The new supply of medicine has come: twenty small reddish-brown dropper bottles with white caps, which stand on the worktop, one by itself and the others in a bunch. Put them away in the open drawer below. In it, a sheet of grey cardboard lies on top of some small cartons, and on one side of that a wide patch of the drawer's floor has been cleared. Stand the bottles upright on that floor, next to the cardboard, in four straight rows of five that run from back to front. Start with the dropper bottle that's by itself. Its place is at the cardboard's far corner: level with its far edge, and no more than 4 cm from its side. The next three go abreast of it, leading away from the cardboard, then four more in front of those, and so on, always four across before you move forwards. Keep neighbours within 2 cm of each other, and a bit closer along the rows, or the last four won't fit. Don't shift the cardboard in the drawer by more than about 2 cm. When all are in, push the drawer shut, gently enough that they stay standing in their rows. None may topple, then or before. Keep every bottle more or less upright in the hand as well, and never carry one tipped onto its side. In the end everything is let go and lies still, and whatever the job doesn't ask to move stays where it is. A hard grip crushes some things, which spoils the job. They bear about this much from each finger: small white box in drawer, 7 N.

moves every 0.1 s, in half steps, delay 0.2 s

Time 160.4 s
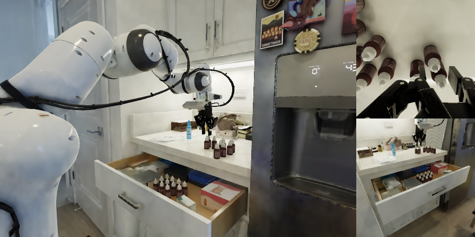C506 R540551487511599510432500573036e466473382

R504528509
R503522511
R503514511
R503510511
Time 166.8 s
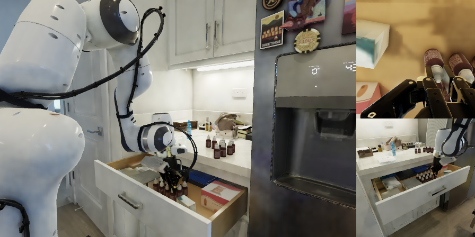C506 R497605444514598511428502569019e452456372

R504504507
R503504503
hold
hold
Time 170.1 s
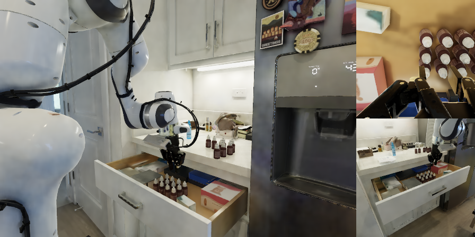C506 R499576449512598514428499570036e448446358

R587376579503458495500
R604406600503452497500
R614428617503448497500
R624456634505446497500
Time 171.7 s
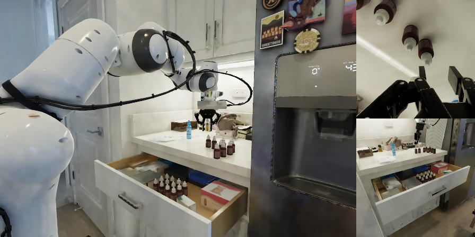C506 R542546496503596528400501505036e470473379

R517516505
R517518505
R514514504
R507508504
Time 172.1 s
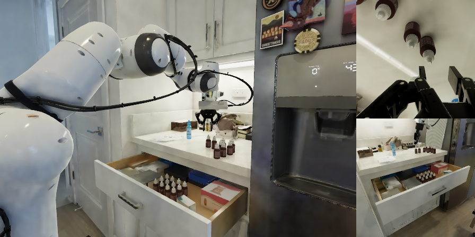C506 R543547496501596529400500504036e472475380

hold
R495494503
R494494500
R497496497
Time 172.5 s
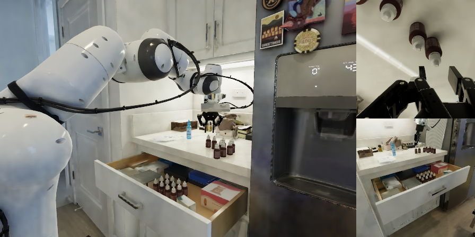C506 R544548497501596530400500503036e473477381

R497498495
R497500495
R497500495
R497500495
R497500495
R497500495
R499514496
R500526494
R502536494
R503540497
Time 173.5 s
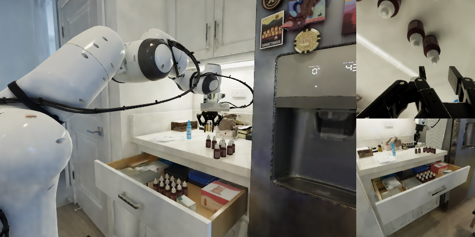C506 R544549497500596529400499503036e473477381

R506536502
R509532506
R510526509503500495500
R511522511505500495500
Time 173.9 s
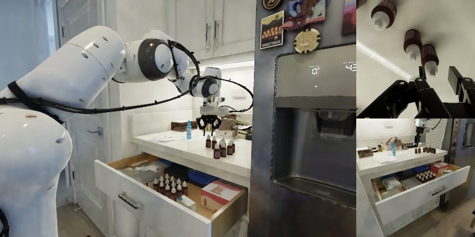C506 R543554495499596527400498503036e473477381

R511518513505500495500
R511514513505500495500
R511510513505500495500
R511508513505500495500
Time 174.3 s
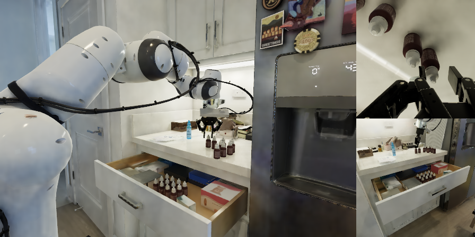C506 R543556495499596527400498504036e473477381

R511508513505500495500
R511508513505500495500
R510508511
R506506508
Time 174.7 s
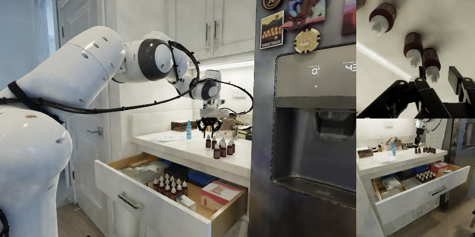C506 R543556496500596528400499504036e473477381

R503504505
hold
hold
hold
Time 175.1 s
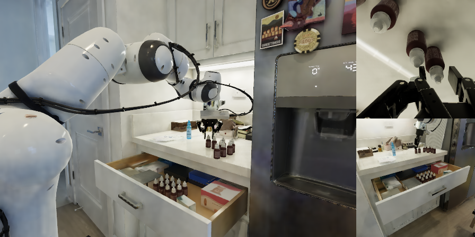C506 R544557497501596529400500504036e473478381

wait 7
R500496500500500500464
R500496500500500500464
R500498500500500500468
R500498500500500500477
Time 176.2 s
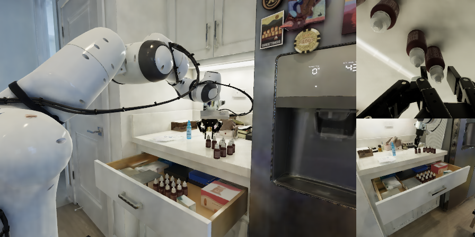C506 R544557497501596529400500504021e473478381

R500498500500500500481
R500498500500500500481
R500498500500500500481
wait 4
R499498498
R499494498
R499482498
R499470498
R487456493
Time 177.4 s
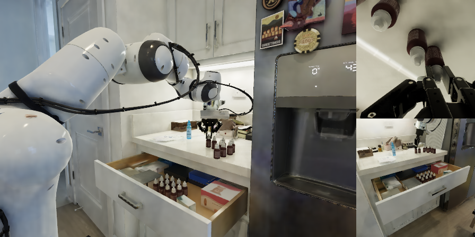C506 R544556497501595530400500504019e473478381

R477446486
R441456466495510503490
R410468447495516503490
R370488422495526505490
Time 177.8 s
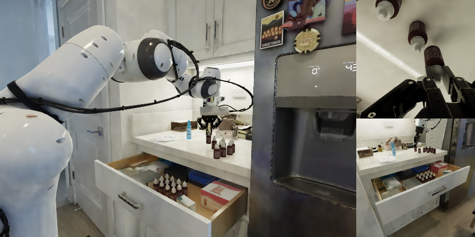C506 R542549497502595531400501504019e469473379

R343500407495532503490
R324510389496538501490
R315518377496542499490
R316526368496544499490
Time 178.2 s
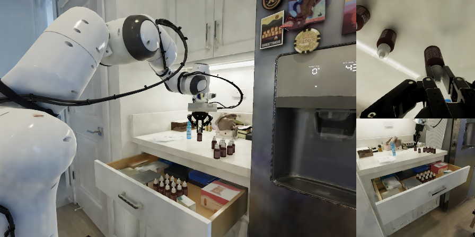C506 R526548493504595530401499516019e461462373

R316534367497544497490
R323546372499544498490
R328554378499544498490
R339574389501544498490
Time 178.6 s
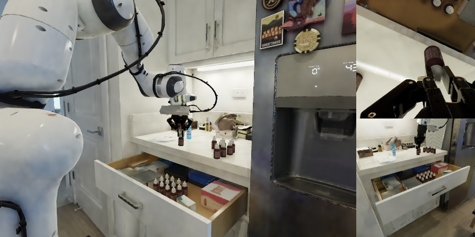C506 R500553479510596527407499536019e448449362

R349590398501542496490
R376614415503540497490
R394632431503536497490
R430636452502532499490
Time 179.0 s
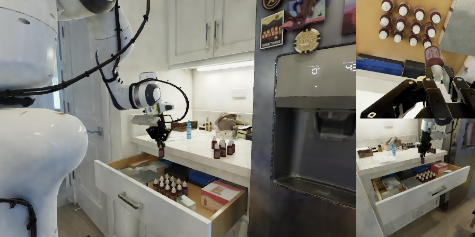C506 R478565466516596523417501555019e441444356

R456636472502530499490
R479624492502520499490
R491614504502514499490
R493596511502506499490
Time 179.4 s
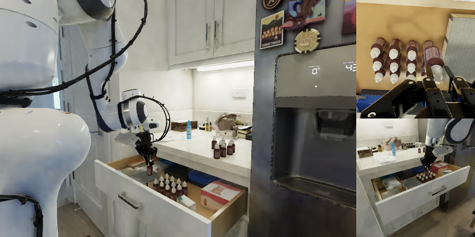C506 R469584458519596520426501567019e439447361

R494582515
R494566521
R494556523
R494548521
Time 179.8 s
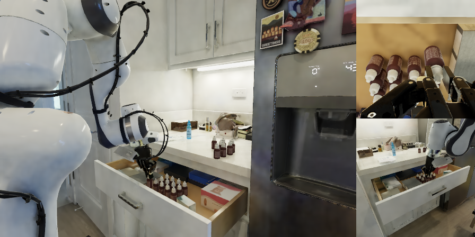C506 R469597457520596520428500570019e439452370

R492542521
R493538519
R492534516
R492526514
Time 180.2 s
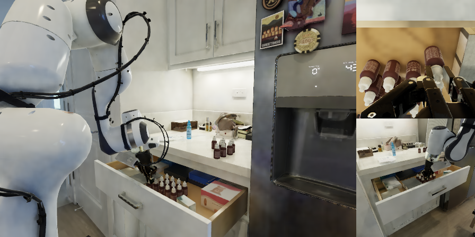C506 R470602459520596520428501570019e439455374

R490518514
R489512511
R489510511
R489510510
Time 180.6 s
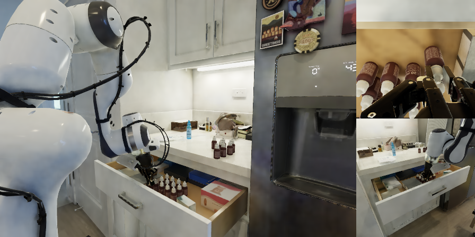C506 R470604459520596520428501570019e439457376

R487510509
R490510508
R492508506
R497504503
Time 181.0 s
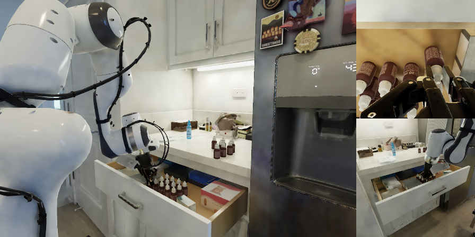C506 R469604460520596520428501569019e439458377

hold
hold
hold
hold
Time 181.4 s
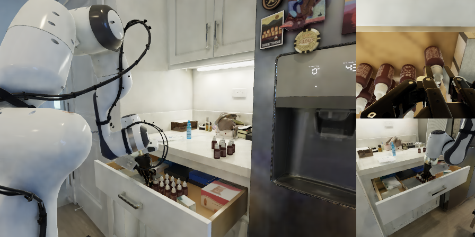C506 R469605461521596521428500569019e439458378

hold
R501498498500500500514
R501498498500500500510
R501498498500500500510
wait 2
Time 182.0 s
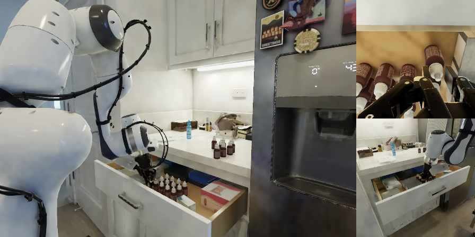C506 R469605461521596521428500569030e439458378

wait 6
R501490498
R501482498
R499458498
R499436496
R500402492
